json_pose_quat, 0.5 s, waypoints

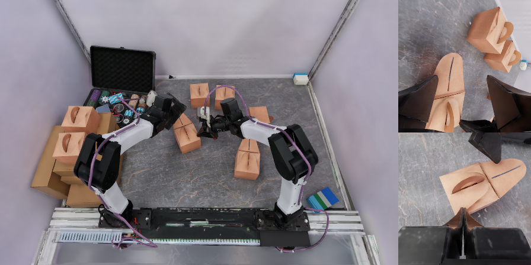R 338 21 101, 2 91 -41, 100 -1 3, 0. L 434 114 120, 76 -12 -64, 44 -63 64, 84. Camera -139 -8 952, 50 3 -87, 2 -100 -2
{"right": {"position": [0.338, 0.021, 0.101], "rotation": [0.372, -0.593, -0.597, -0.393], "gripper": 0.000}, "left": {"position": [0.434, 0.114, 0.120], "rotation": [0.228, 0.830, 0.365, 0.355], "gripper": 0.084}}

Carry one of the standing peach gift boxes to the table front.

{"right": {"position": [0.327, 0.017, 0.138], "rotation": [0.378, -0.620, -0.591, -0.352]}, "left": {"position": [0.432, 0.116, 0.165], "rotation": [0.246, 0.829, 0.359, 0.352]}}
